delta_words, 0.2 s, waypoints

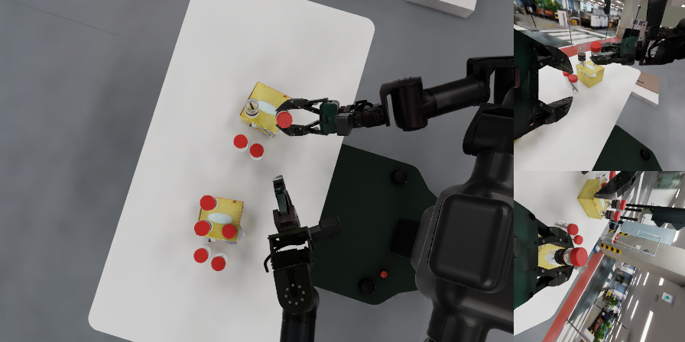R 62 1184 227, -95 30 4, -8 -37 93, 38. L 71 1201 45, -6 69 73, 29 71 -64, 61. Camera 1372, 0 100 7, 100 0 0

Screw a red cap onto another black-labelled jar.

R left 19 down 4 away 37 tipnear 7 close 14 L right 0 open 1
